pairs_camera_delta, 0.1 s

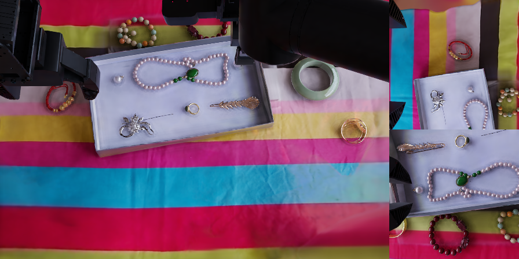R 81 -137 878, 0 22 97, -1 -97 22, 27. L -201 -47 756, 1 33 94, 100 0 -2, 94. Camera 851, -1 -34 -94

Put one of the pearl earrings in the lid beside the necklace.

R: position x=+0 y=+0 z=+0 rotation rx=-0.1 ry=+0.0 rz=+0.1 grip=+2 | L: position x=+0 y=+0 z=+0 grip=-1
